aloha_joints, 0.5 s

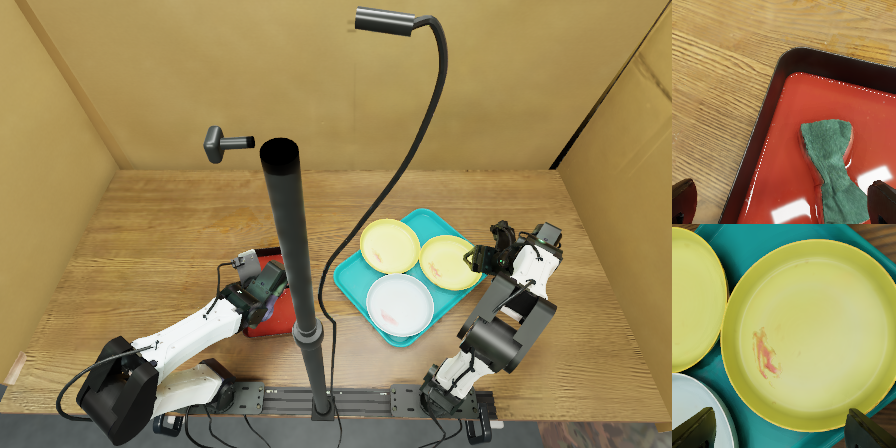R joints -38 93 65 -48 -35 -27, 321 -382 140, 51 32 -80, 0 -93 -37, 54. L joints -35 65 32 -29 -41 -50, 261 196 126, 67 32 -67, 41 -91 -1, 77. Camera -163 -40 994, 57 2 -82, 2 -100 -2
[-0.618, 1.139, 0.559, -0.503, -0.714, -0.872, 0.82, -0.670, 1.630, 1.126, -0.840, -0.615, -0.471, 0.57]

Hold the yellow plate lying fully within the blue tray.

[-0.613, 1.457, 0.856, -0.732, -0.581, -1.197, 0.77, -0.682, 2.215, 1.929, -1.408, -0.430, -0.611, 0.41]
